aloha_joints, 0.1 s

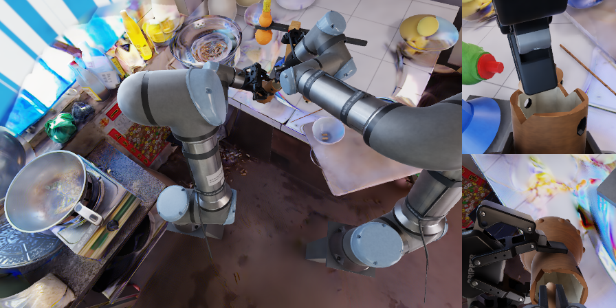R joints -55 -109 -97 -44 110 8, 575 41 205, 6 46 -89, 51 -78 -37, 11. L joints -80 -110 -123 -16 40 90, 584 67 141, 35 -72 -60, -92 -15 -36, 58. Camera -108 3 973, 38 19 -91, 21 -97 -11
[-1.399, -1.924, -2.153, -0.281, 0.700, 1.576, 0.67, -0.956, -1.908, -1.694, -0.766, 1.920, 0.142, 0.13]

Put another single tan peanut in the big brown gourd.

[-1.399, -1.924, -2.153, -0.281, 0.700, 1.576, 0.20, -0.956, -1.908, -1.695, -0.765, 1.917, 0.142, 0.03]
